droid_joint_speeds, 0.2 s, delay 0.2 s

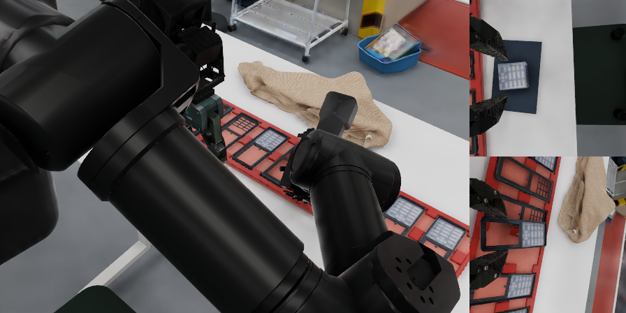R joints -17 -59 39 -117 -79 37 -40, 466 -234 49, 64 10 -76, 21 -98 4, 54. L joints -83 24 -109 -101 -21 -9 -70, 349 4 50, 0 0 -100, 4 100 1, 59. Camera -182 -559 763, 55 49 -67, 67 -75 0

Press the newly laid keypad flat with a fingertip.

[0.21, 0.04, -0.04, 0.04, 0.12, -0.37, -0.06, 0.58, 0.07, -0.01, -0.01, -0.03, -0.04, 0.20, -0.01, 0.37]
